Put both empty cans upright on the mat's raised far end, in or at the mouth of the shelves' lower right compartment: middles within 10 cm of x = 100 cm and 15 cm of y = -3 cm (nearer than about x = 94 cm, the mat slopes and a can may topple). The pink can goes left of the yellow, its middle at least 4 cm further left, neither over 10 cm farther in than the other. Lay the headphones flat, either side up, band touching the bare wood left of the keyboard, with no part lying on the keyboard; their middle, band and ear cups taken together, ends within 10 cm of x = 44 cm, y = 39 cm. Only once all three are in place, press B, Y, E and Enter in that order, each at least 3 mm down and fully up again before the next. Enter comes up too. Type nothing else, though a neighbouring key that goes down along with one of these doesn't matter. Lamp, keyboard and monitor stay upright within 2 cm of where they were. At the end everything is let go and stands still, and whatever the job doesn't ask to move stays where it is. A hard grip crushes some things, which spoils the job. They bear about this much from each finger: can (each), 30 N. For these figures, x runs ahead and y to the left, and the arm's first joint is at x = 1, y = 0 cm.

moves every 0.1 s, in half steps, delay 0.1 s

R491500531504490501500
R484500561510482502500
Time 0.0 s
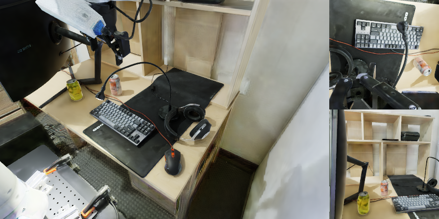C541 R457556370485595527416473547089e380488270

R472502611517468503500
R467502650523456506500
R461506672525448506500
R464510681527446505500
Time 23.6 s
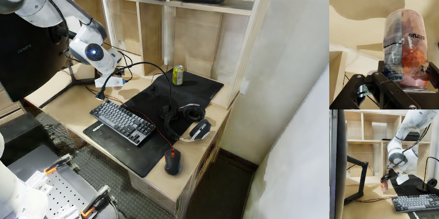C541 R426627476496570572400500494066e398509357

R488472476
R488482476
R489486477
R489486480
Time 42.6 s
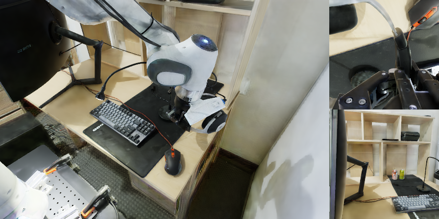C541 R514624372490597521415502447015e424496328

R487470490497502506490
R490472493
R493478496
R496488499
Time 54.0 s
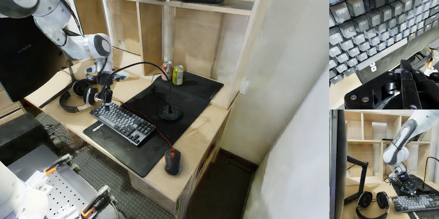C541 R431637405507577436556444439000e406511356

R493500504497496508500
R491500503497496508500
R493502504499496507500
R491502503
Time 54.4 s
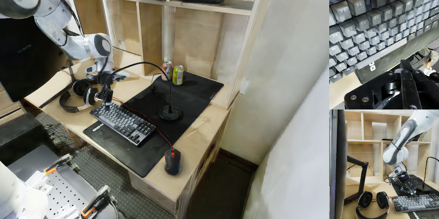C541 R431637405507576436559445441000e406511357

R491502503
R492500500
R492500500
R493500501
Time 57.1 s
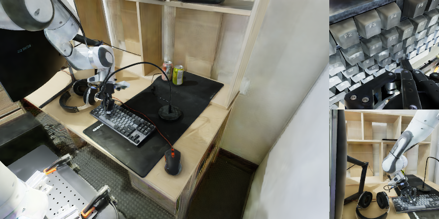C541 R429650404505575434561446443000e407519362

R507490510506502494500
R507450510506502494500
R517448517506502494500
R525450520504502496500
R534466523
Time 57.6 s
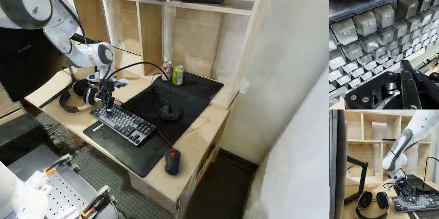C541 R430646406505576435561446442000e407518362

R541484524
R539504520
R538518519
R530528513
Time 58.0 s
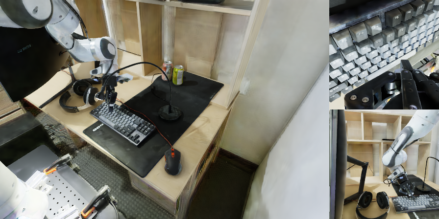C541 R433643410504577436559447440000e408517361

R523530509
R518528504
R516526504
R516524504
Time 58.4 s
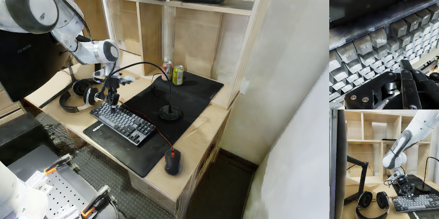C541 R434647411503576435559447440000e410521363

R517524506
R517524506
R517526506
R517526506501496496500
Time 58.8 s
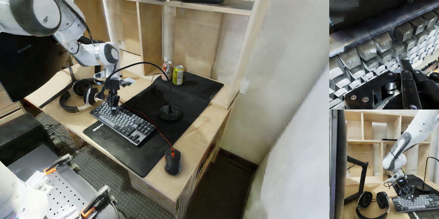C541 R434649410503576435560446440000e410522364

R518528507503496494500
R518528507503496494500
R518530507504496496500
R518488507504496496500
R518448507504496496500
R501446521503496494500
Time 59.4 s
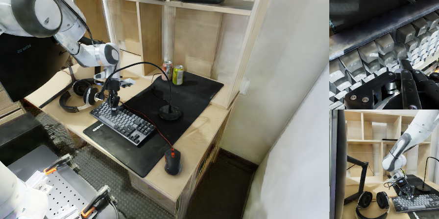C541 R434649411503576435560446440000e410523364

R483452531501496496500
R463470542
R447490549
R447510546
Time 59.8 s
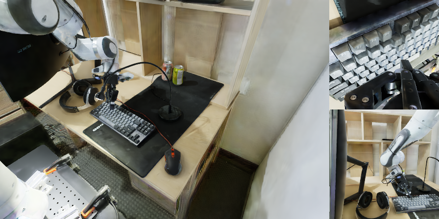C541 R432642415504576436561447441000e409522364

R454526542
R474528528
R491522517500504494500
R501512510500504494500
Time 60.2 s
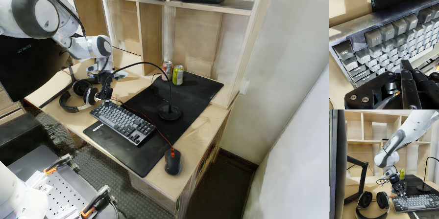C541 R425645420505576436562447442000e406525367

R504504507500504494500
R504502507501504496500
R504502504501504496500
R503504503
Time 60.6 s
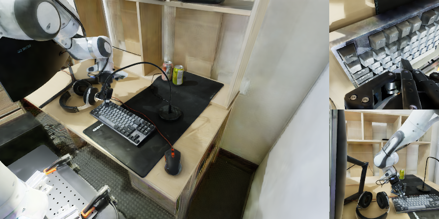C541 R425645421505576436561447441000e406526367

R503504500
R503504500
R503502500
hold
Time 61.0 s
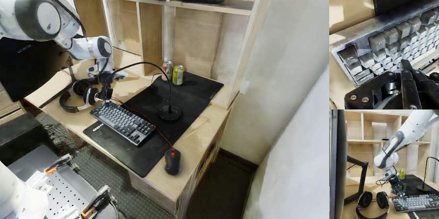C541 R425645421505576436560446441000e406526367

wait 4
R501510501
R501520501
R501526501
R500530503
R501530504
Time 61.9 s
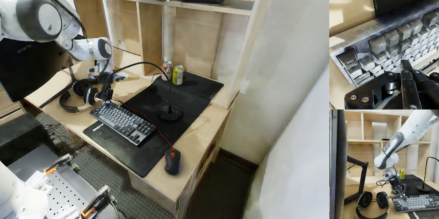C541 R425647421505576435560446441000e406527368

R500528506
R501524507
R501524507
R501526507
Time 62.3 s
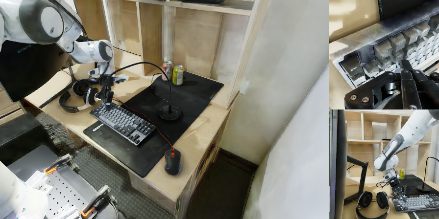C541 R425649420505576435560446441000e406528368

R501530507
R501532507
R501534507
R501492507
R501450507
R523446486
R546446461
R570458429
R587470403
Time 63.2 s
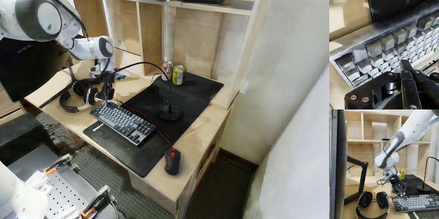C541 R428645421505577436558446439000e407526367

R597480391
R602488387500494503500
R597492388503494503500
R592494391503492503500
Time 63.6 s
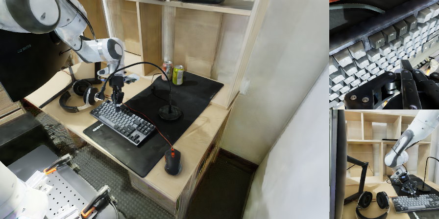C541 R443643408504575434557444440000e412520362

R580500399503492503500
R572502407503492503500
R553508426503492503500
R539514440506490503500
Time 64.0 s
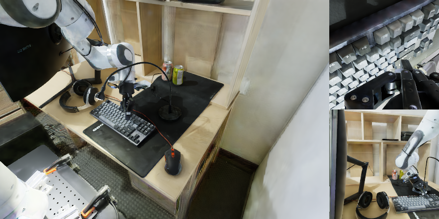C541 R457644395504575434556444439000e416516357

R520514461506490503500
R506512475503490503500
R497510483503490503500
R497512489503490503500
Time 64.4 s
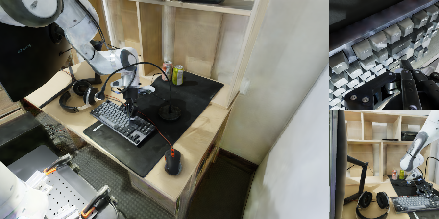C541 R461647390504576435557444439000e418515356

R499516490503492503500
R499518490503492503500
R500522492501492501500
R500524492501492501500
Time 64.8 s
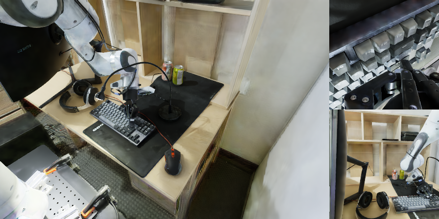C541 R461649390504576435557445439000e418515356

R501526493501492501500
R501528493501492501500
R500528494501492501500
R500532494501492501500
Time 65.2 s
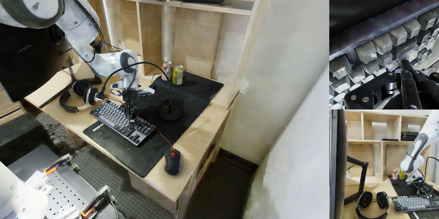C541 R461650389504576435557445439000e418515356

R500490494501492501500
R500450494501492501500
R487416504501492501500
R473386512501492501500
R442376529501492501500
R412380542501492504500
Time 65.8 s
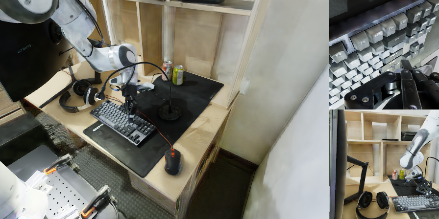C541 R460641391505576435557445439000e417512354

R388400551500494503540
R379418557500496503540
R391440551499498501540
R405456543499500501540
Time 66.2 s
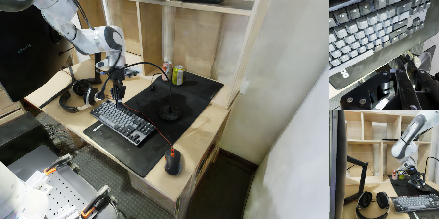C541 R445627401506577436559446440017e410506351

R442472523497502500540
R470484507497502500540
R490492496499502501540
R496496493497502503540
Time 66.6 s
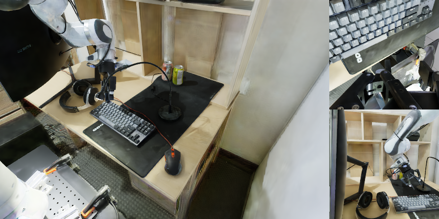C541 R436623406507577437560446441052e407506352

R496496493497502503532
R496496493499502501523
R497498494499502501515
R497498497499502501506
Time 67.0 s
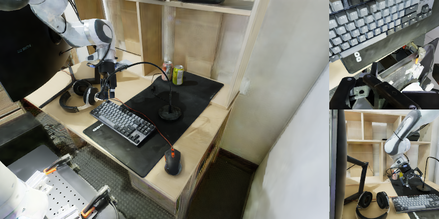C541 R436622405506576436559446441089e407506352

R497498497
hold
hold
hold
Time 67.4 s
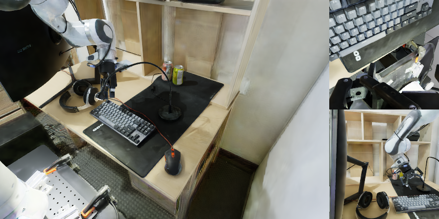C541 R436622405505576435559446441089e407506352

hold
hold
hold
hold
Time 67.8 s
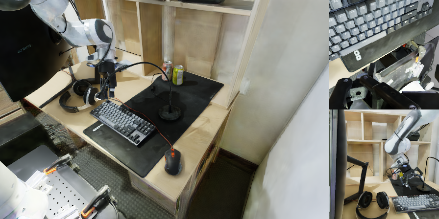C541 R436622405505576435559446441089e407506352

hold
hold
hold
hold
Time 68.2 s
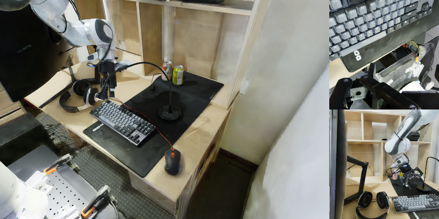C541 R436622405505576435559446441089e407506352

hold
hold
hold
hold
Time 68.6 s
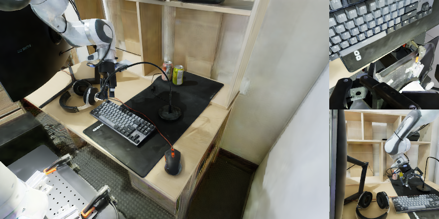C541 R436622405505576435559446441089e407506352

done
